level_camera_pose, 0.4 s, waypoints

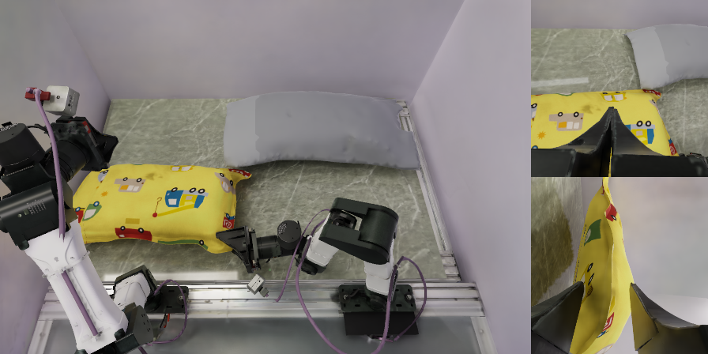R -105 831 300, -99 4 -14, -3 -100 -8, 48. L -305 537 406, 22 30 93, 97 -17 -18, 0. Camera 965, 1 86 51, 100 -1 0
R474708325401504486497400492048 L424634352522530593597483482000

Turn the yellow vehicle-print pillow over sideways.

R474709325401506487495400495007 L424634352522530593597484482000
